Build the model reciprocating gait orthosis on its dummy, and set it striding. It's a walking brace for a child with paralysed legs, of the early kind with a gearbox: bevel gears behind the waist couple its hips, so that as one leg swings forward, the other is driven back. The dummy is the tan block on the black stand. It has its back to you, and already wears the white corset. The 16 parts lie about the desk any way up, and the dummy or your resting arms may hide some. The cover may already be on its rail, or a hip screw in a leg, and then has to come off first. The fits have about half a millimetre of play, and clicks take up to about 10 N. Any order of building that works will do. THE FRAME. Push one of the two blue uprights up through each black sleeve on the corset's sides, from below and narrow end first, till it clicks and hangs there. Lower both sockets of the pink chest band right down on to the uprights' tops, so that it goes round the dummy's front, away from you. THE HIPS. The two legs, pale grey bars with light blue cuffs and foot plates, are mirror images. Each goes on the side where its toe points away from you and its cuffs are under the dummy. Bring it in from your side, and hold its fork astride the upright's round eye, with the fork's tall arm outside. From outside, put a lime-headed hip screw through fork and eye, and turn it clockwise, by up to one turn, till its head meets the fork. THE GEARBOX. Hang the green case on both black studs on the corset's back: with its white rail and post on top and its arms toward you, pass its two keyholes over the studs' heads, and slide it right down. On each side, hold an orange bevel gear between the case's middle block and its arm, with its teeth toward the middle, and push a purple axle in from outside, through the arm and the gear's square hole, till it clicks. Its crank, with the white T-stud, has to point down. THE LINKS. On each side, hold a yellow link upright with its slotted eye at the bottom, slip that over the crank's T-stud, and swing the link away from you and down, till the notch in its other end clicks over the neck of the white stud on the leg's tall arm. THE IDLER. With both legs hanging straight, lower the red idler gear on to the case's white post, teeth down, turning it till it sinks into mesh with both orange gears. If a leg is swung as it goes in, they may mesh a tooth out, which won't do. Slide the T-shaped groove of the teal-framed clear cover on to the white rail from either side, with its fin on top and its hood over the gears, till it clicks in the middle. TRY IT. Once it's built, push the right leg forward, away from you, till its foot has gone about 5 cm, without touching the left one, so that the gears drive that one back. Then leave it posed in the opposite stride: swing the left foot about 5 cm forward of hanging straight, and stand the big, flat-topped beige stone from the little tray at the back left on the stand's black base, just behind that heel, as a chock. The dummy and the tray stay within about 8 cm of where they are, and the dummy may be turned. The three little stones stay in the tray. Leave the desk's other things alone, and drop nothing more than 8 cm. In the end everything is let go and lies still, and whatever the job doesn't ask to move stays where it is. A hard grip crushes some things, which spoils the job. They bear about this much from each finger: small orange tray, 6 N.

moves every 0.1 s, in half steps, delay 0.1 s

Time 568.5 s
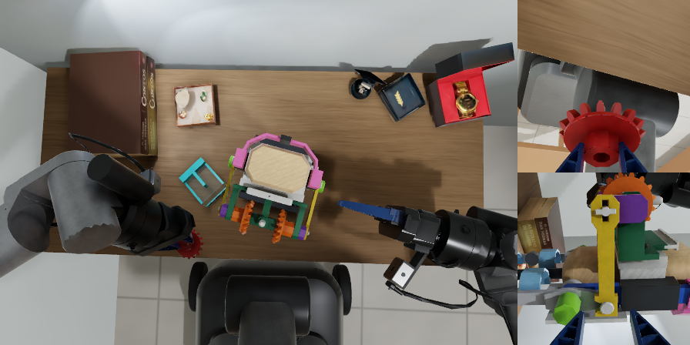C586 R530656246404500529500400500031e603633164 L458671224525592469592488538022e389608210

L517392507502506492490
L526394510504506493490
L532396516506506497490
L544400520507504499490e527440554
L553404523509502500490e535434559
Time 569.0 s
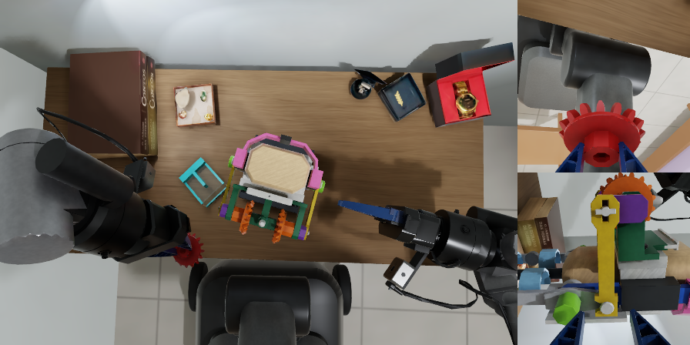C586 R530656246404500529500400500031e603633164 L466644226528591470592483534022e392597219

L560414527510500506490
L569422528511498509490
L570446526511496509490e569442560
L565466523508494509490e566440546
L555478520505494512490
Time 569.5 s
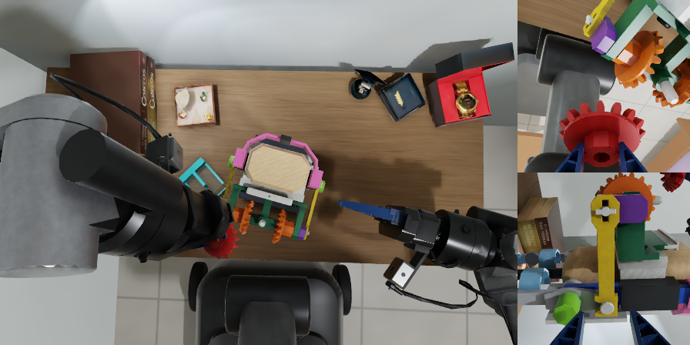C586 R530656246404500529500400500031e603633164 L483628233522595478591487538022e406584234

L537486512503496506490
L527504506501494507490
L525516505500492509490e526474510
L526516503499494506490e523470508
L518512505499494506490
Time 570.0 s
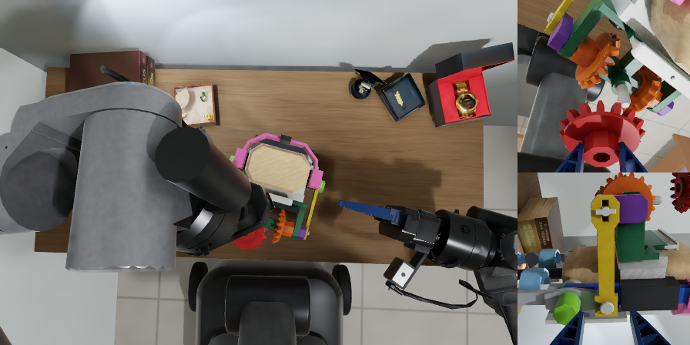C586 R530656246404500529500400500031e603633164 L491629236517596480590493544022e416578239

L514510503500496504490
L512508502501496503490
L509506500
L509504500499498502490e509482500
L509504500e511480501
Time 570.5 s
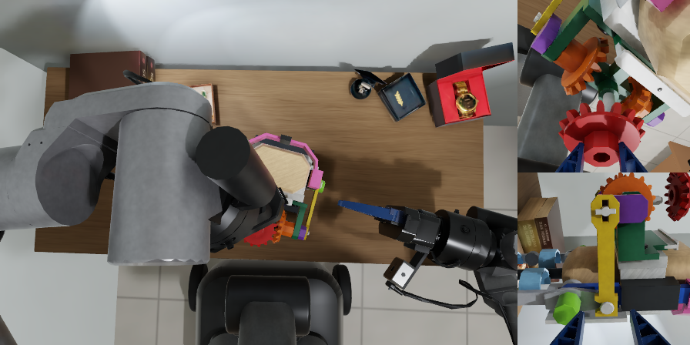C586 R530656246404500529500400500031e603633164 L495632236516597480588495547022e420576241

L505504503500498504490
L506504501
L504502500
hold
hold
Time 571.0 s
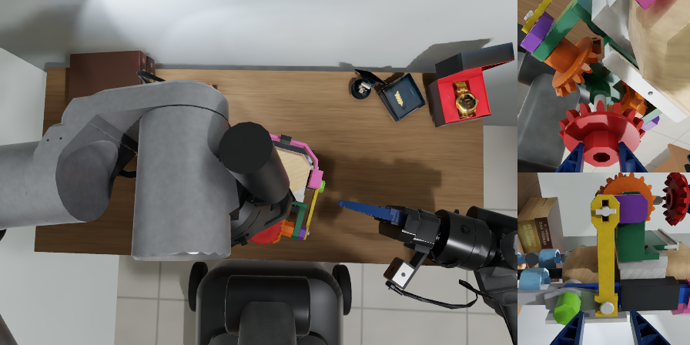C586 R530656246404500529500400500031e603633164 L496633237514597480588497548022e422575241

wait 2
L500502500499498502490
L500504500
L498506499
L497506501
L500508500
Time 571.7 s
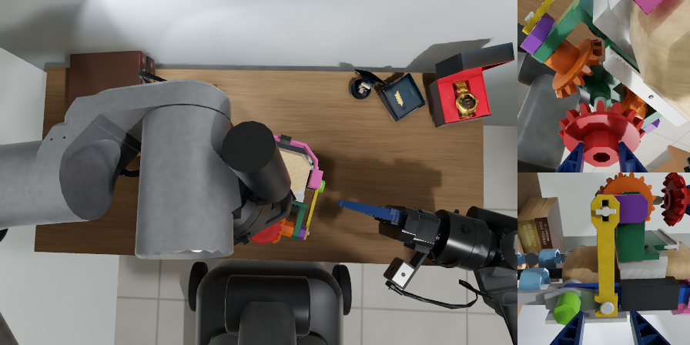C586 R530656246404500529500400500031e603633164 L496634237514597480587498549022e422575241

L500510500e501492498
L500512500e501492498
L497510501
L500506500
L500506500
